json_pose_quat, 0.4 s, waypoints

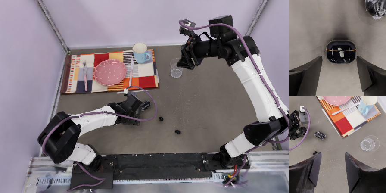R 326 -97 356, 41 73 -54, 87 -50 -2, 47. L 214 143 28, 46 -4 -89, -13 -99 -2, 68. Camera -179 29 951, 50 3 -87, -1 -100 -5
{"right": {"position": [0.326, -0.097, 0.356], "rotation": [0.245, -0.762, -0.437, -0.410], "gripper": 0.047}, "left": {"position": [0.214, 0.143, 0.028], "rotation": [0.004, 0.969, -0.068, 0.238], "gripper": 0.068}}

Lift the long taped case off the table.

{"right": {"position": [0.326, -0.097, 0.355], "rotation": [0.245, -0.764, -0.433, -0.410], "gripper": 0.048}, "left": {"position": [0.231, 0.121, 0.079], "rotation": [-0.021, 0.968, 0.027, 0.251], "gripper": 0.088}}
